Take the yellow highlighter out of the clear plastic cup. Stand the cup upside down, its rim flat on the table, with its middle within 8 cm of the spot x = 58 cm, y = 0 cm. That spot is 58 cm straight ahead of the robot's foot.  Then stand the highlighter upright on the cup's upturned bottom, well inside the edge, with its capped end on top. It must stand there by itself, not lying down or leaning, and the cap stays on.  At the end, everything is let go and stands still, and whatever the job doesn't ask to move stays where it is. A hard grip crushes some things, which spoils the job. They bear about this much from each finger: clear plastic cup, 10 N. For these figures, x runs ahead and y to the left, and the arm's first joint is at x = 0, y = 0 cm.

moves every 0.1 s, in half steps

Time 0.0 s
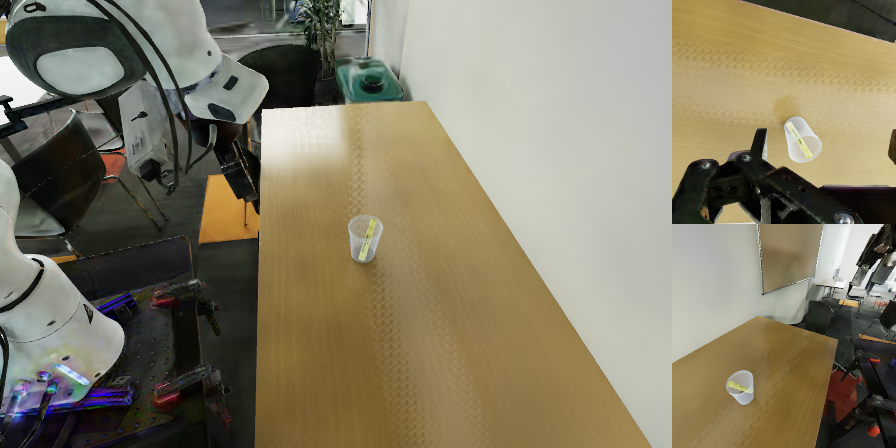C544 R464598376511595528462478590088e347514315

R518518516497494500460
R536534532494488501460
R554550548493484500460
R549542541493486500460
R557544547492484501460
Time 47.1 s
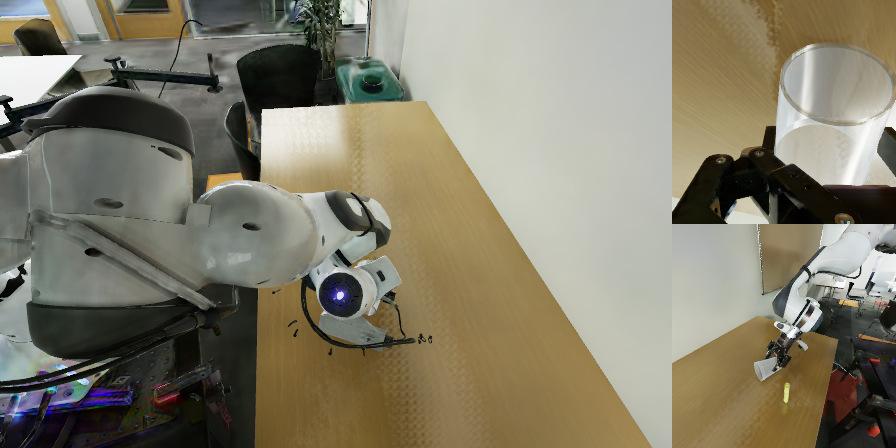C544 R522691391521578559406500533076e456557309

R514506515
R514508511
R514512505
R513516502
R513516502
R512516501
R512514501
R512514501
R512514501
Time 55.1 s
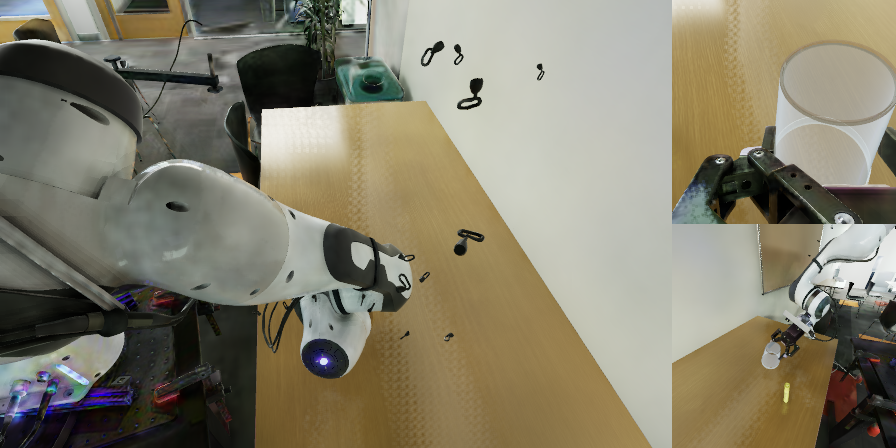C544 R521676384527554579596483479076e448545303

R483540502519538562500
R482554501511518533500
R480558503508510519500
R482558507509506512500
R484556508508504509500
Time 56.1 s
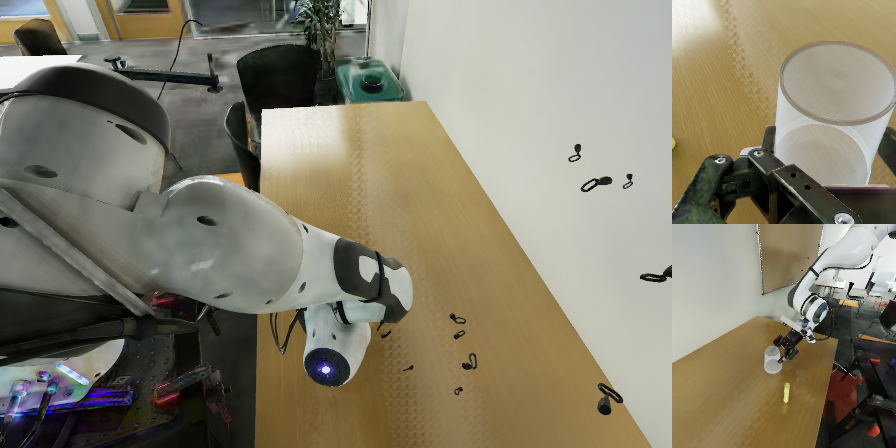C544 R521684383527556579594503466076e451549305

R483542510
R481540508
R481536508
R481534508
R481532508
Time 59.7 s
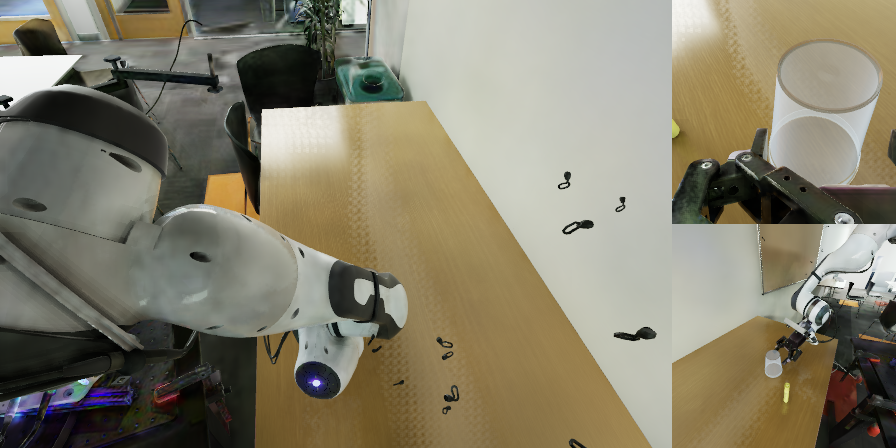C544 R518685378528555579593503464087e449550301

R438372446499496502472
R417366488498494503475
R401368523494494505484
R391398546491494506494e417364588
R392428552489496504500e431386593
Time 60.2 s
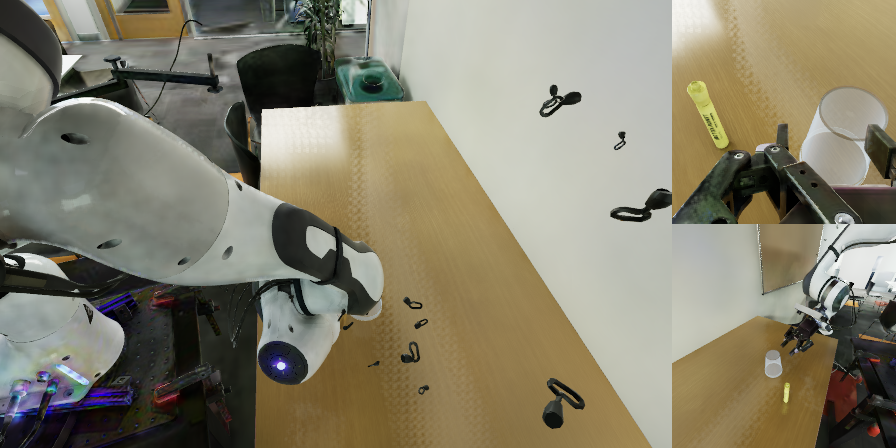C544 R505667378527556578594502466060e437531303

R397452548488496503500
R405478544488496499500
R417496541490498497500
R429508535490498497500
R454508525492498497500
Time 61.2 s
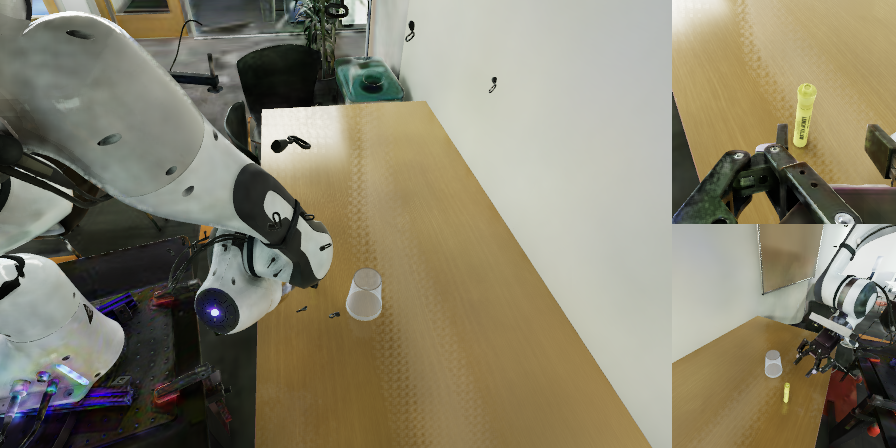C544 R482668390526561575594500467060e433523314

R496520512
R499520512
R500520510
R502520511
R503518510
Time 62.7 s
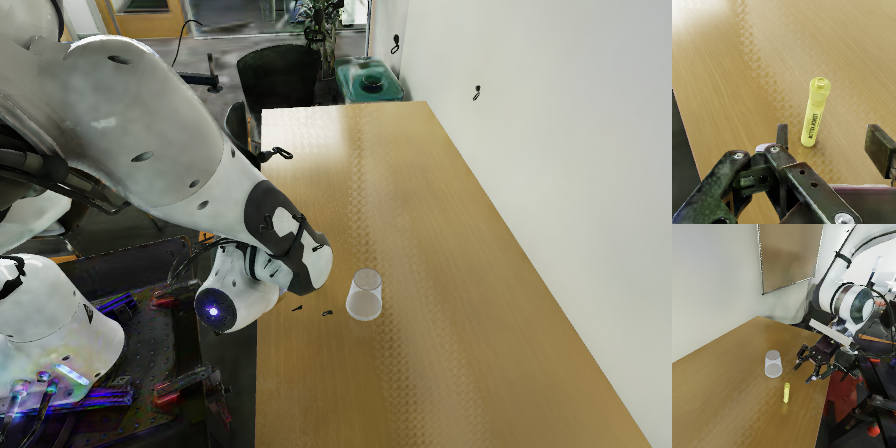C544 R481672392526562574594500467060e437526314

hold
hold
hold
hold
R507514520500500500488
R516530539500500500488
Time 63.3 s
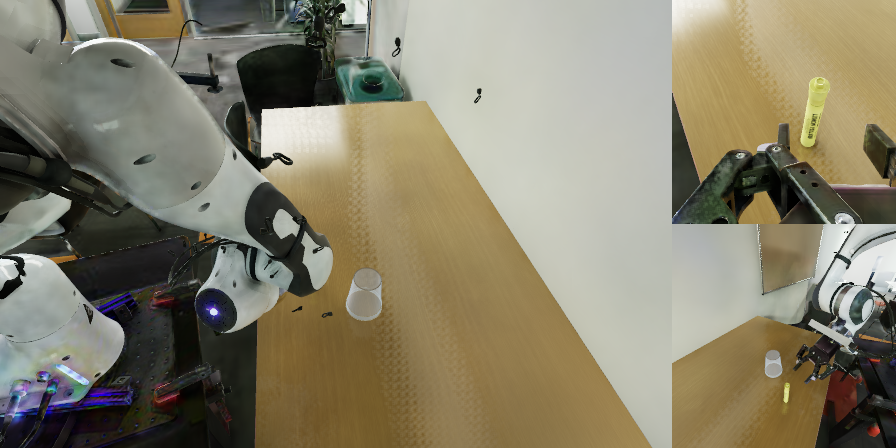C544 R481672393527561574594500466054e438527315

R514530538498498499489
R514538545
R515540541
R517540538
R514530525
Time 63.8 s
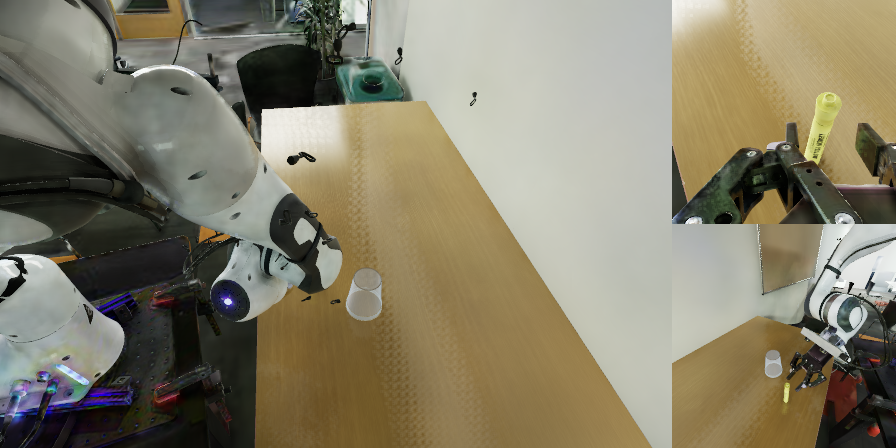C544 R483678401526561575594500467048e444533317

R512528521
R511524518
R510522517
R508518516
R506516515
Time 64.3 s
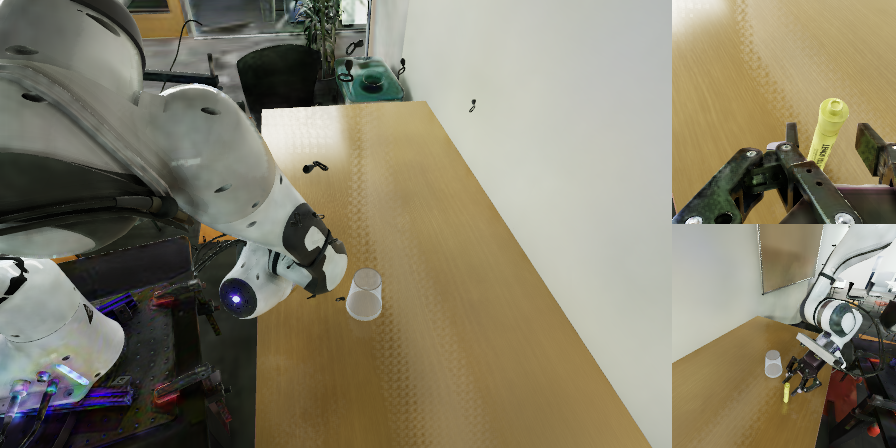C544 R485681404526561575594500467048e448537319

R508516513
R508516513
R508516513
R506512509
R504508505
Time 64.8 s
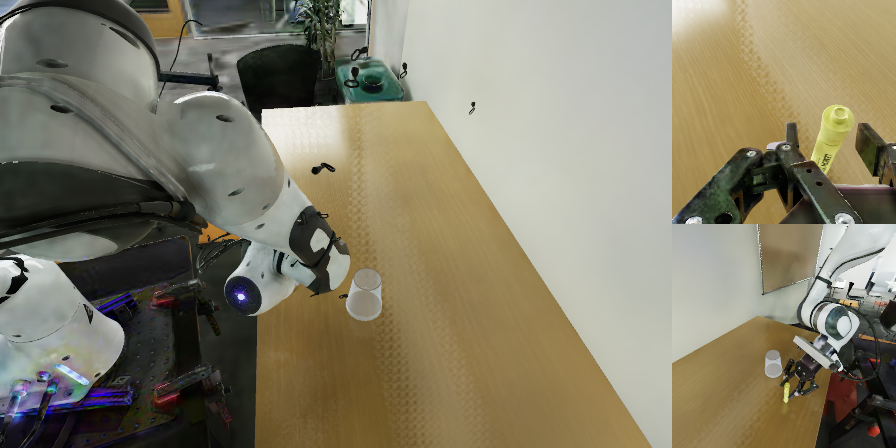C544 R486683407526561575594500467048e450540320

R502506501
R501504498
hold
hold
hold
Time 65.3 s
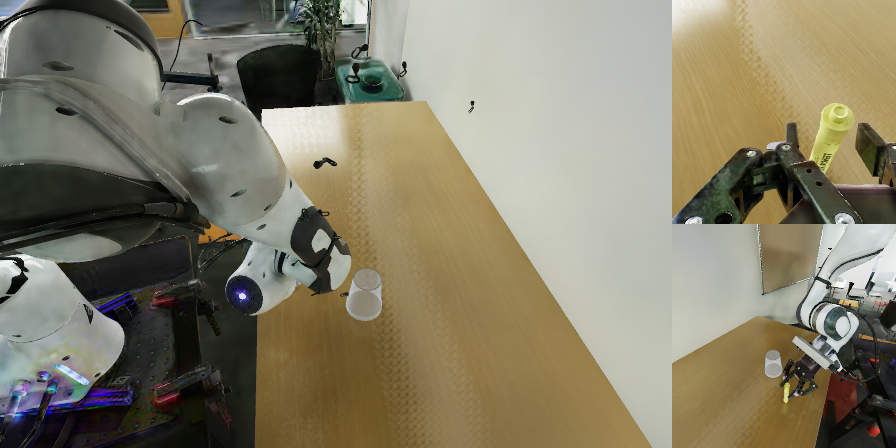C544 R486684406526562574595499467048e451540320

hold
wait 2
R500500500500500500460
R500500500500500500460
R500500500500500500460
R500500500500500500464
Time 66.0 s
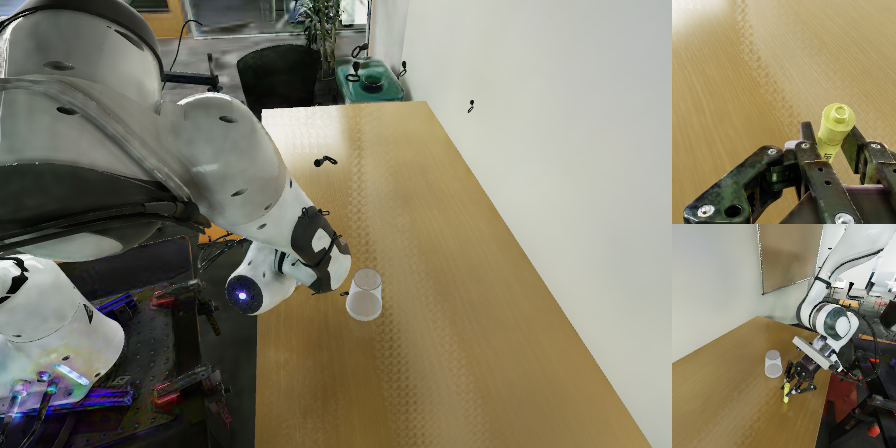C544 R486684407526562574595499467022e450540320

R500500500500500500474
R500500500500500500483
R500500500500500500483
R500500500500500500483
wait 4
R503458500
R505416496
R520378487
R533352472
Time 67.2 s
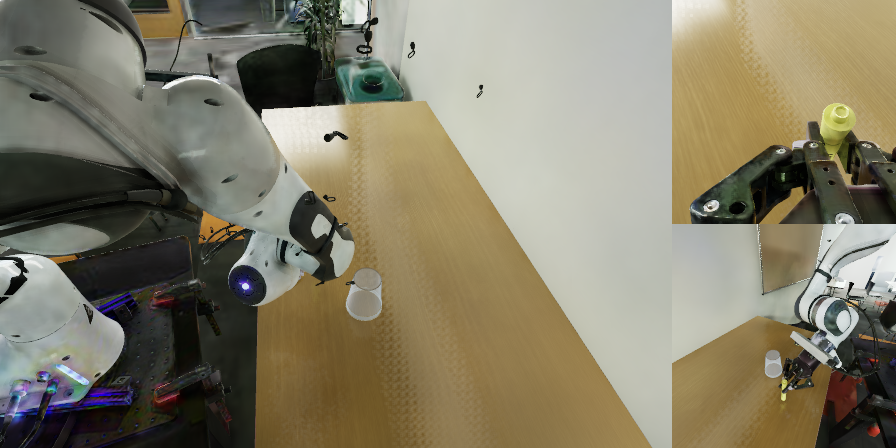C544 R489676408526561575594500467017e447536320

R540344453
R542348444e369372522
R544368438e376388533
R544384438
R546412442
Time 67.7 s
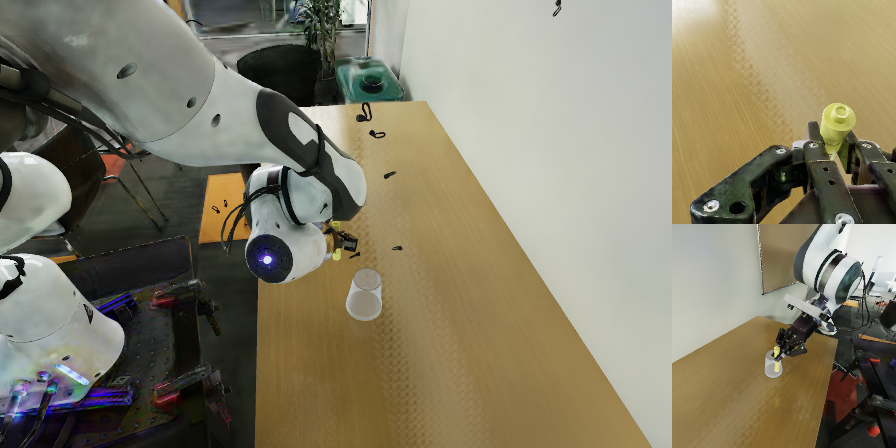C544 R503653400528562573594497466017e432520320

R547438443
R541460451504498505490
R543480455506498505490
R542492464508498506490
R538498469508498506490
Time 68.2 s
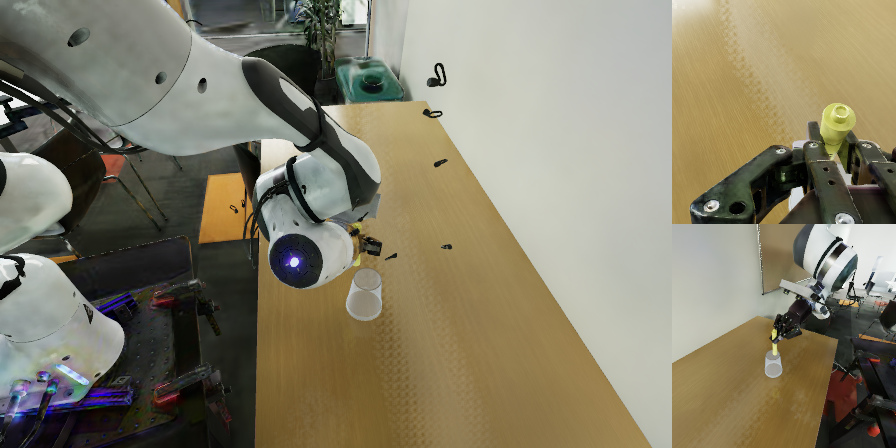C544 R514647390529564572594496466017e428518320

R533502479508498506490
R520502490508496506490
R512508497508496506490
R507510500508496506490
R504512501508496506490
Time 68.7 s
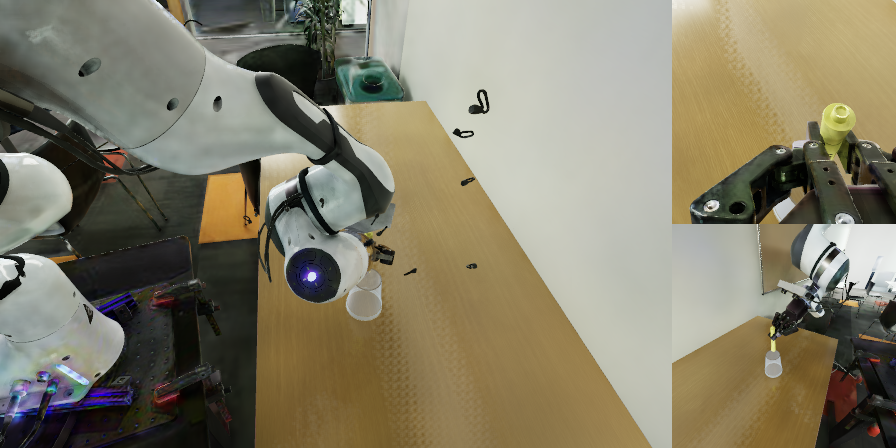C544 R519649387529563572594496466017e431520317

R504514501506496505490
R504514501506496505490
R504514501506496505490
R504512501505496504490
R502508501505496504490
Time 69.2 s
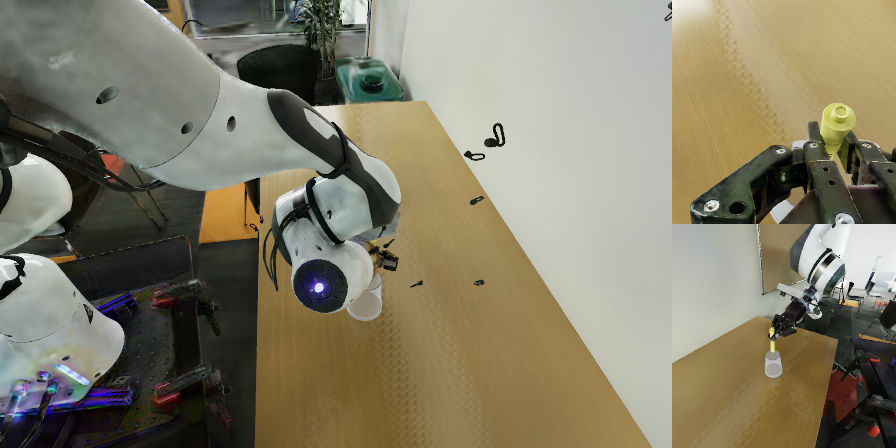C544 R521651386529562573594498465017e434523316

R498504503505496504490
R495502504503496502490
R494500505503494502490
R494500505503494502490
R495500504503494502490
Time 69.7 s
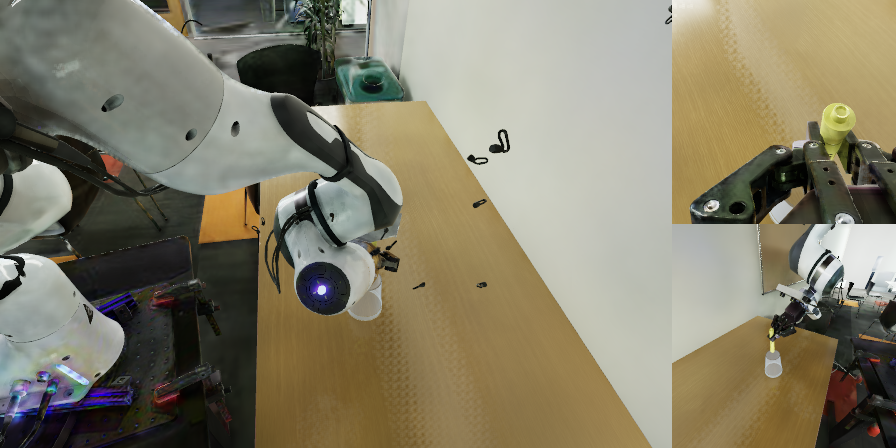C544 R521652386528562573594498466017e434523315

R495500504504496505490
R495498504e498498506
R498496503
R499496502
R499496502
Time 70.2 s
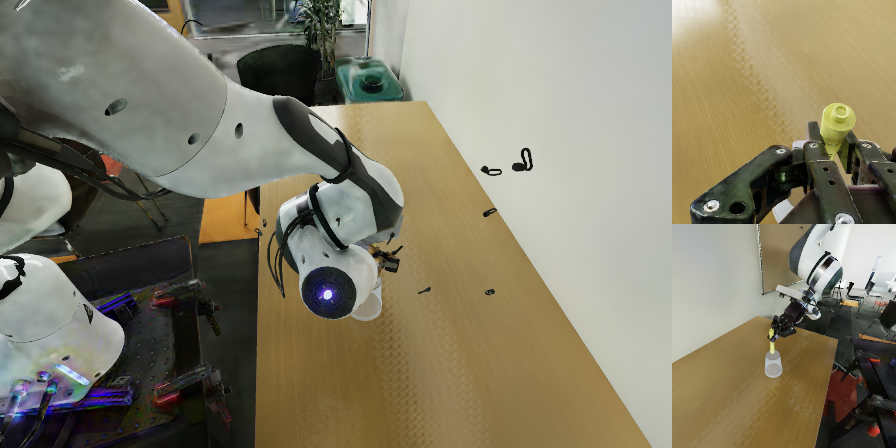C544 R520652386526561575595500467017e435524315

R498496499
R498496499
R498496496
R498496496
R497504498
R497508498497500498490
R497514498
R496514499
R497520498
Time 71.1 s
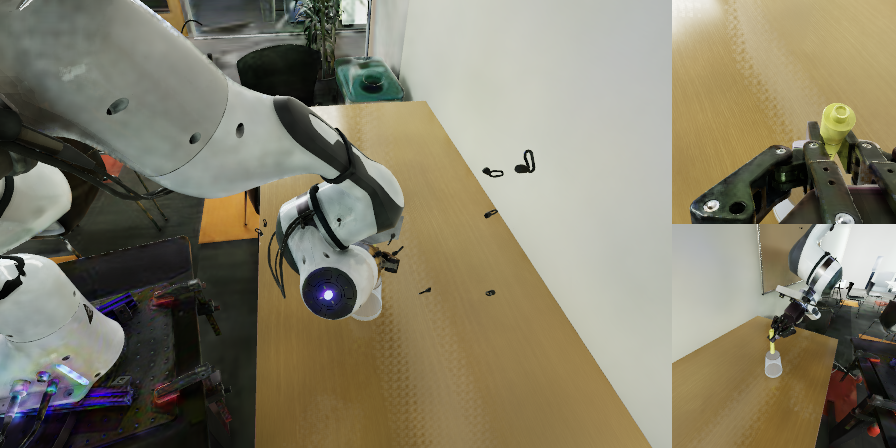C544 R520653386525562575595501467017e435524315

R497524498
R497524498
R498522499
R498520499
R500518500
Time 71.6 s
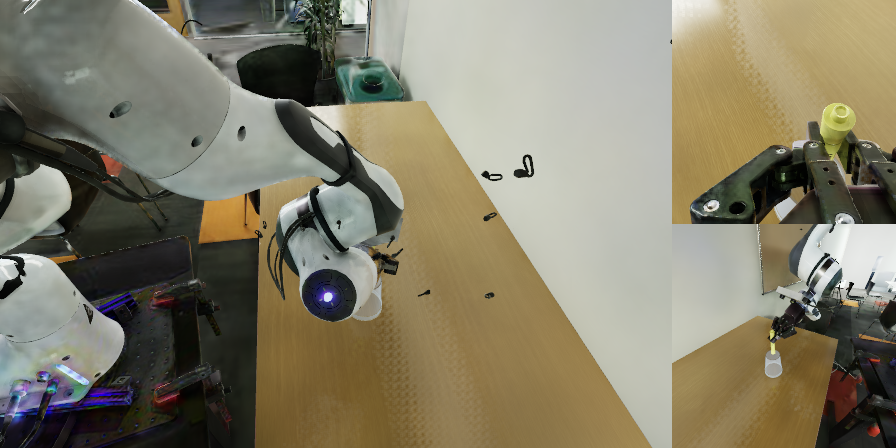C544 R520654386525562574595501468017e435524315

R500518500
R500516500
R500516500
R503512500
R504506501
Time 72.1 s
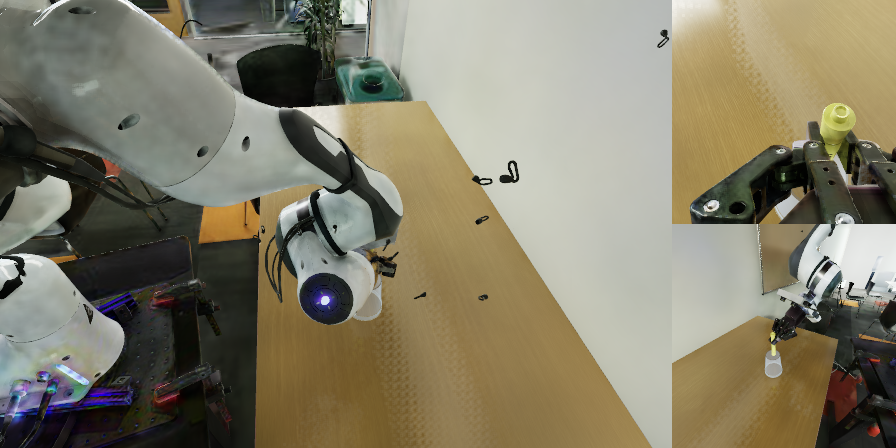C544 R519656386525562574595500468017e436525315

R504500501
R504498501
hold
hold
hold
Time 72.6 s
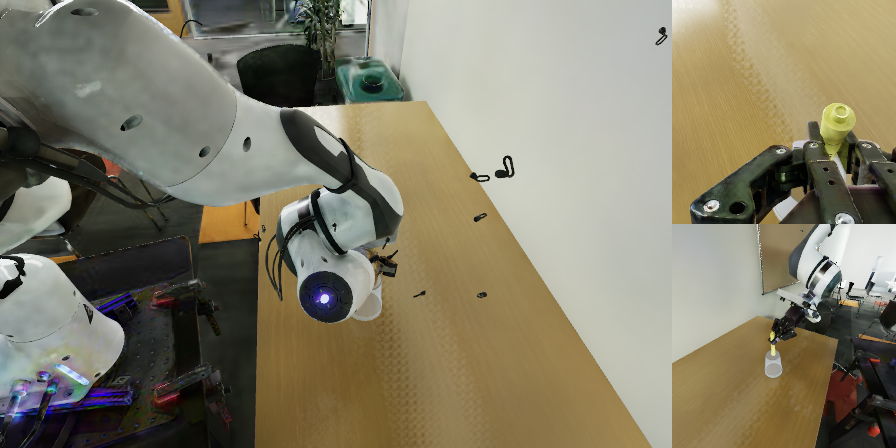C544 R520656386526562574595499468017e437526315

hold
hold
hold
R500498500500500500540
R500498500500500500540
R500498500500500500540
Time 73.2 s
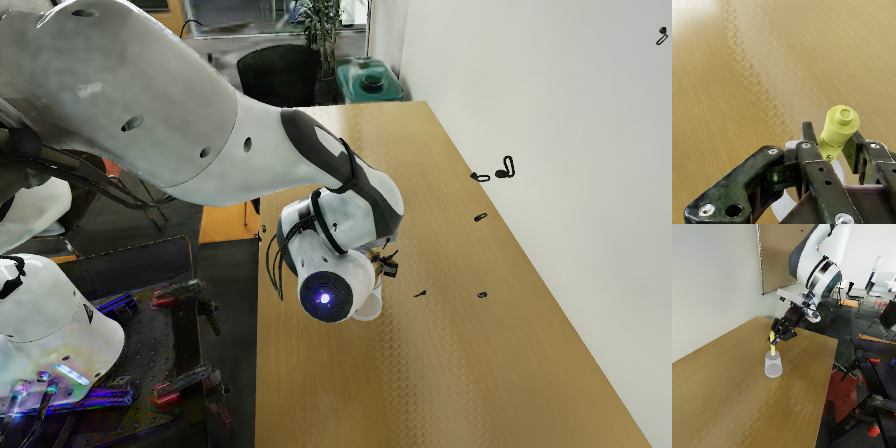C544 R520656386526562574595499467030e437526315

R500500500500500500540
R498500499500500500531
R498500499500500500523
R498500499500500500514
R498500499500500500505
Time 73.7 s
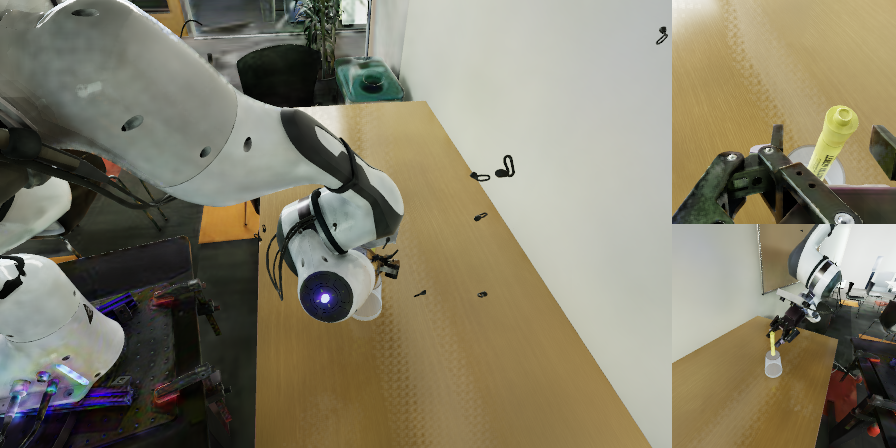C544 R520656386526562574595499467066e436526315

hold
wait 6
R492486484
R487472468
R476444445500500500522
R465418427500498500522
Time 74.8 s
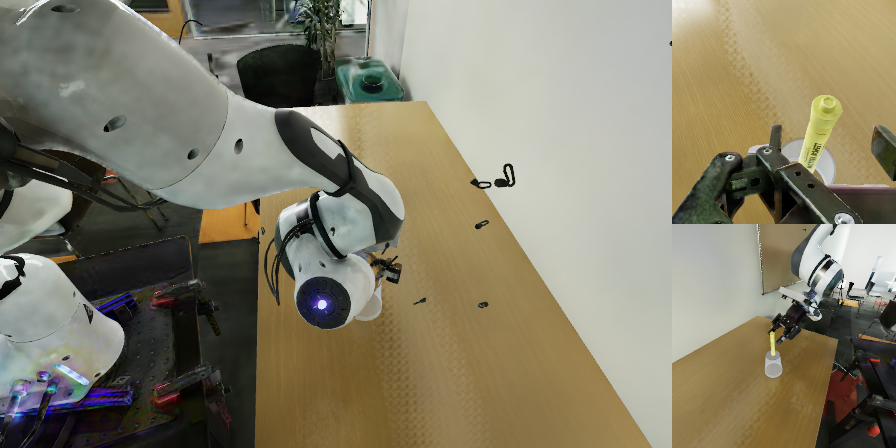C544 R521653382528562574594498466073e434524314

R453394413500496500520
R443380405498496503511
R446408432496496505500
R450440463495496506500
R457468491496494509500
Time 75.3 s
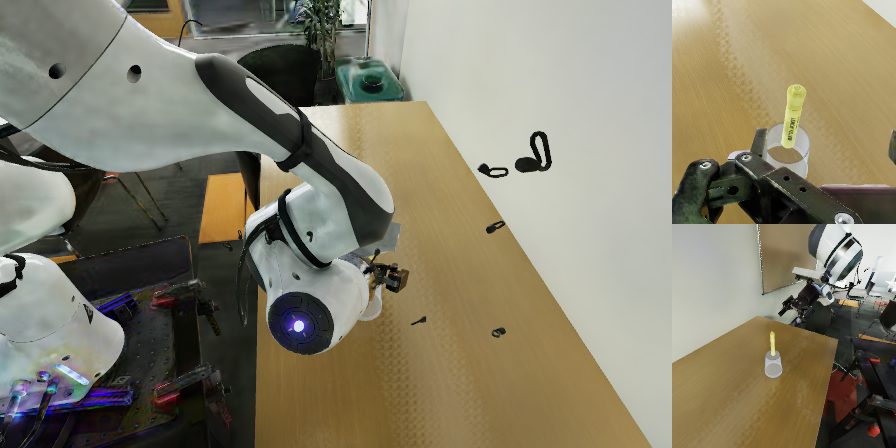C544 R518639368530561574594496465088e420513318

R464484505498494509500
R472490504500494507500
R478490503500496507500
R484490501501498506500
R490490497
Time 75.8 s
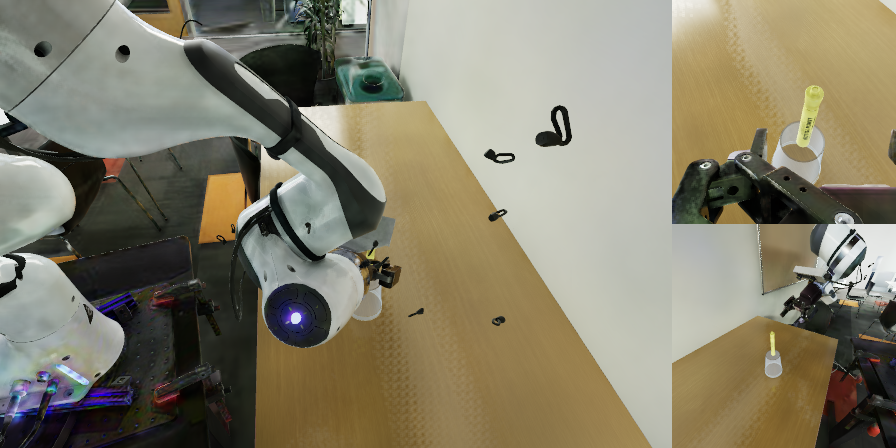C544 R514638369527562574594499467088e417511320

R495492496
R498496496
hold
hold
R502502501
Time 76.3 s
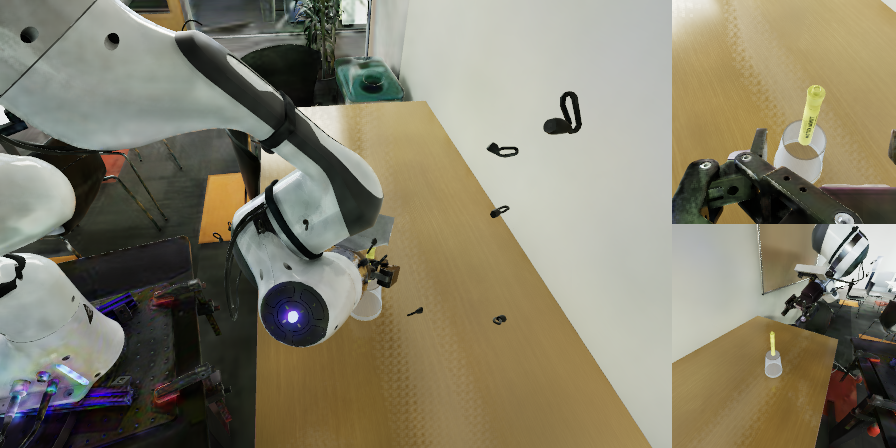C544 R513637368527562574594499467088e416510322

R503502502
R503502502
R503502502
R503502502
R503502502
R503502502
R503502502
R503502502
R503502502
R504502501
R504502501
R503502500
R504502501
R506500499
R506500499
hold
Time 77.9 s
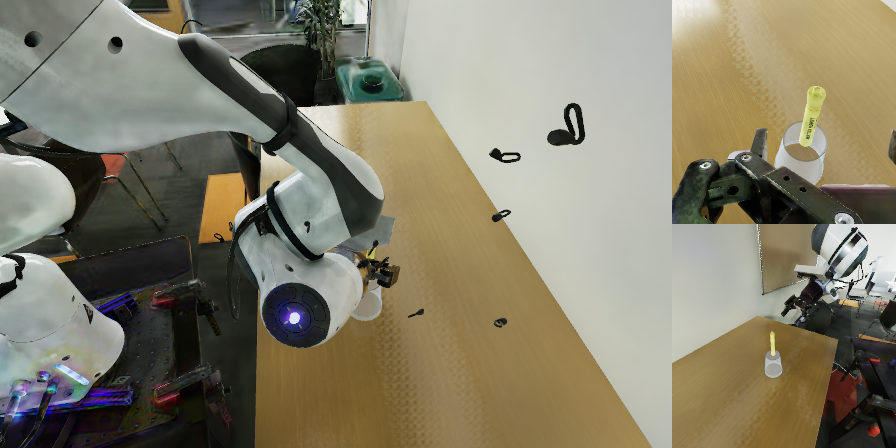C544 R513637369526562574594500467088e416511321

done
